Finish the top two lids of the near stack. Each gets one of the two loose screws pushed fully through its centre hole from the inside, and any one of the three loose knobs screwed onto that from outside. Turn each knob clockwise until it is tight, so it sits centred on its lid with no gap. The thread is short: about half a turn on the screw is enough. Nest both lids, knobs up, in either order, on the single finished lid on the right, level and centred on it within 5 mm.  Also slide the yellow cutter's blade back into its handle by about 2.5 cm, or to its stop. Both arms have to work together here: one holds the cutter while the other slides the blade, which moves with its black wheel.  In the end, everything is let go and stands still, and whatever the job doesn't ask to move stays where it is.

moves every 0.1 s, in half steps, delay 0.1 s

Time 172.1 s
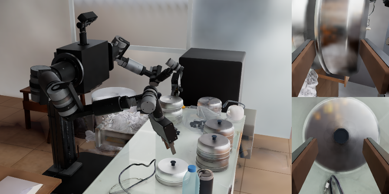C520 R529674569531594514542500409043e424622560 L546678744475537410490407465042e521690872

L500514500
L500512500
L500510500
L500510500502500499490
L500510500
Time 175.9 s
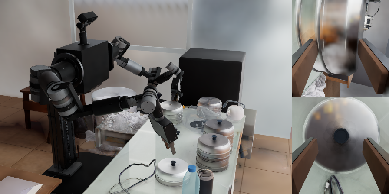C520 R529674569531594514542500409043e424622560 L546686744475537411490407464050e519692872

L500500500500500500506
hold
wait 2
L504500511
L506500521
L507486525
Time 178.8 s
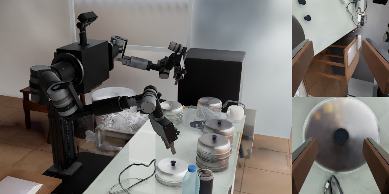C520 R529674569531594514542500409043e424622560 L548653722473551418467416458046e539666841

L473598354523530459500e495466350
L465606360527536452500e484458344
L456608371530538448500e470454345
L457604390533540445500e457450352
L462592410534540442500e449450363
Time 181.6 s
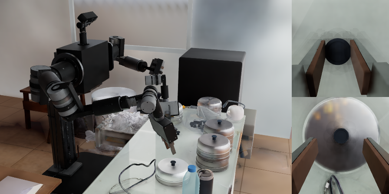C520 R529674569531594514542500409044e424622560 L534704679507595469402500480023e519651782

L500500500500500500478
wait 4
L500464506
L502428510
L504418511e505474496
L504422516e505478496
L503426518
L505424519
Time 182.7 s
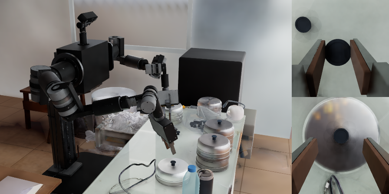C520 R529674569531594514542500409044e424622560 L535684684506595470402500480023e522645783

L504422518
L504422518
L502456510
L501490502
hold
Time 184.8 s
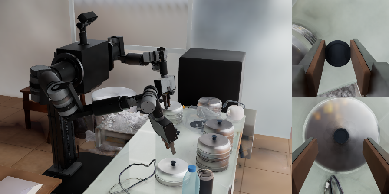C520 R529674569531594514542500409044e424622560 L535675700512599488445497416023e525636784

L502502529504452500490e503496501
L502502529506452498490e503496501
L503502531506452498490e503494501
L500502530504452499490e503494501
L502502529505452496490e503494501
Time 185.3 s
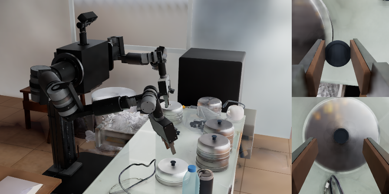C520 R529674569531594514542500409044e424622560 L536676708516599500489501401023e526635784

L504500528504454494490e502494499
L502498527504456494490e503496501
L502498527504456492490e503496501
L503498526502458493490e503496503
L503498525502460493490e503496503
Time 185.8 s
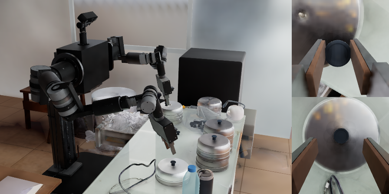C520 R529674569531594514542500409044e424622560 L537676716520597512536504407023e527634785

L504498522501464491490e503496501
L503496520501468491490e503496501
L503496520502470493490e500496500
L502498516502474493490e500496500
L500498513500480494490e500496500
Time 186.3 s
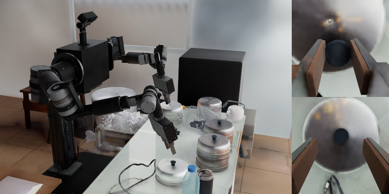C520 R529674569531594514542500409044e424622560 L537675721523596518559502419023e527633785

L502498510500484496490e501498502
L503498507501488497490e500498500
L501498504499492498490e500498500
Le500500500
hold
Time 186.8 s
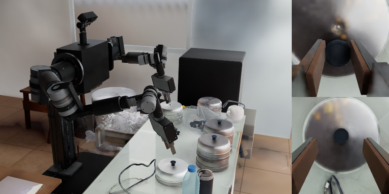C520 R529674569531594514542500409044e424622560 L538675723523595520567500425023e527633785

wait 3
L500502500
L500504500
L500506500
L502506499e486528492
L503504501e485532489
L498508501
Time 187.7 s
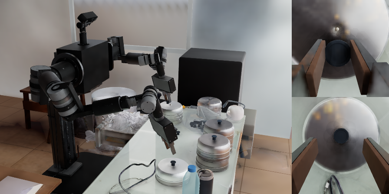C520 R529674569531594514542500409044e424622560 L538676723523595520567500426023e526636784

L500506500
hold
L500504500
L502504499e489518493
L502504499e488520492
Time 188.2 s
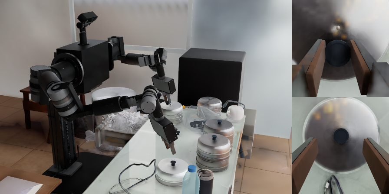C520 R529674569531594514542500409044e424622560 L539677723524595520567499426023e525638784

L497508499
L500506500
L503504501
L503504501
hold
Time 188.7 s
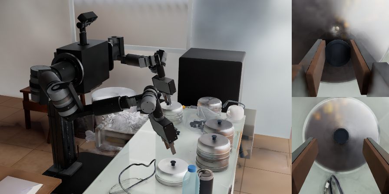C520 R529674569531594514542500409044e424622560 L539678723523595520567500426023e524641783

L500504500e492512495
Le492514495
L497504499
hold
L500502500
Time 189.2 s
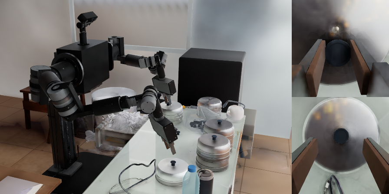C520 R529674569531594514542500409044e424622560 L539679723523595520567500426023e523643783

L500504500
hold
L500502500
L500504500
hold
hold
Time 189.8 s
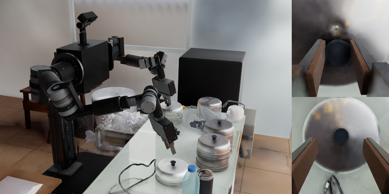C520 R529674569531594514542500409044e424622560 L539680723523595520567500425023e523644783

L500502500
L500504500e492510496
Le492512496
L498504501
L500500500
hold
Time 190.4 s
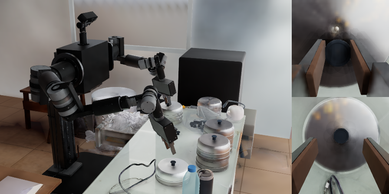C520 R529674569531594514542500409044e424622560 L539680723523595520567500426023e522645783

hold
hold
L500498500500500500505
hold
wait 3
L500500500500500500514
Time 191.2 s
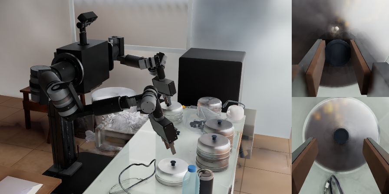C520 R529674569531594514542500409044e424622560 L539680723523595520567500426026e522645783

L500500500500500500510
hold
hold
hold
hold
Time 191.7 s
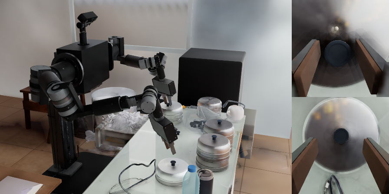C520 R529674569531594514542500409044e424622560 L539680723522596519567500425033e523646784

hold
L497502499493500509500
L497502499485500518500
L500502500482500520500
L500502500482500520500
L498504501482500522500
L497502499482500522500
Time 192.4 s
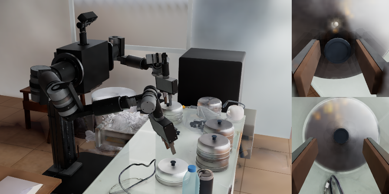C520 R529674569531594514542500409044e424622560 L538680722505600505566500425033e526648789

L500502500490500512500e517502523
Le513494512
hold
hold
L500500500500500500467
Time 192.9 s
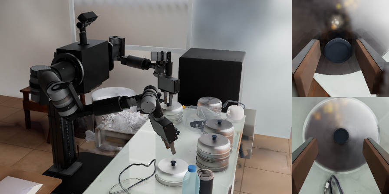C520 R529674569531594514542500409044e424622560 L538681722500600500566500425028e528649792

L500500500500500500467
L500500500500500500478
L500500500500500500478
L500500500500500500478
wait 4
L500490500
L500482500
L503486503
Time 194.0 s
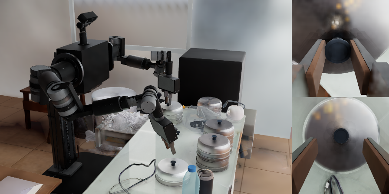C520 R529674569531594514542500409044e424622560 L538679722500600500566500425023e529648793

L509492507
L508496505
L507498506e513490512
L507500506e514488516
L509498507
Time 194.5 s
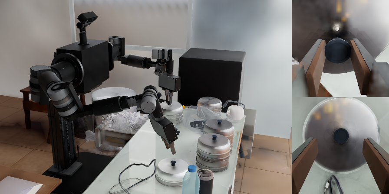C520 R529674569531594514542500409044e424622560 L540678724500600500566500425023e531647794

L507498506
L504500505
L504500505
L506500504
L504500505
